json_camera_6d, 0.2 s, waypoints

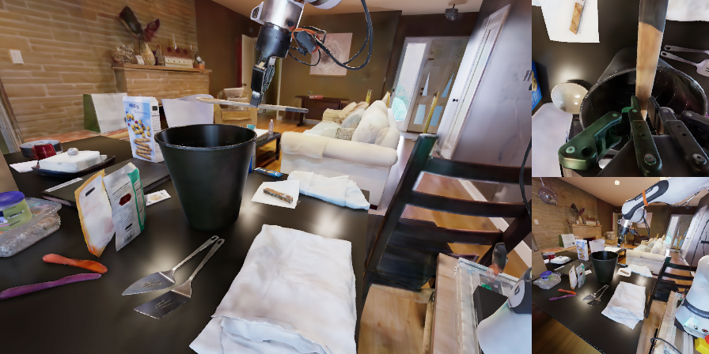R -26 -198 602, -30 84 46, -22 41 -89, 17. Camera 431, 4 -91 -41
{"arm": {"position": [-0.026, -0.198, 0.602], "rotation": [0.928, 0.367, -0.063, -0.222, 0.408, -0.886], "gripper": 0.017}}

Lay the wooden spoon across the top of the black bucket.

{"arm": {"position": [-0.075, -0.196, 0.610], "rotation": [0.930, 0.352, -0.104, -0.246, 0.387, -0.889], "gripper": 0.000}}
